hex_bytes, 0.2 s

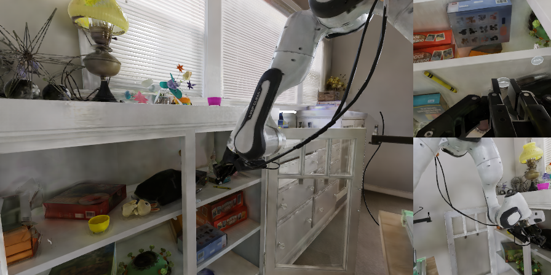R 52 267 799, -36 85 38, -80 -7 -59, 17. Camera -35, 0 11 99, 100 1 0

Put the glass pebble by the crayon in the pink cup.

7D080968B8098937EAFFF
